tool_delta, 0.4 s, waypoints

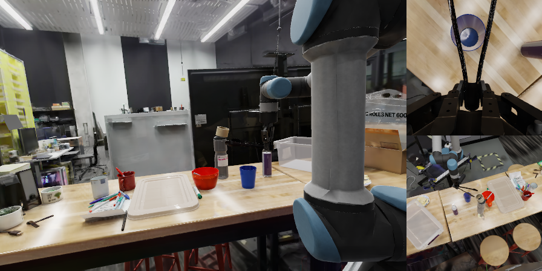R 282 175 874, -3 100 5, 55 -3 84, 21. Camera 382, -1 13 99, 100 6 0

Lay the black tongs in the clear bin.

R430632467500501521479
